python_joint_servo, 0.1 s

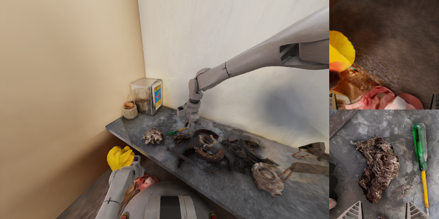R joints 74 -25 -140 -98 52 -31 46, 544 -145 120, 10 -1 -99, 97 23 10, 55. L joints 66 -1 0 -102 1 55 -1, 435 217 -237, 50 -2 -87, -1 -100 2, 119. Base. Camera 43 24 605, 84 0 -54, 0 -100 0
right.servo_j([1.285, -0.437, -2.444, -1.707, 0.904, -0.539, 0.797])
right.gripper.move(0.055)
left.servo_j([1.161, -0.018, 0.003, -1.778, 0.012, 0.966, -0.015])
left.gripper.move(0.119)
base.move(0.000, 0.000, 0.000)

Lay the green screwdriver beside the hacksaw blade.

right.servo_j([1.144, -0.386, -2.368, -1.413, 0.820, -0.333, 0.959])
right.gripper.move(0.056)
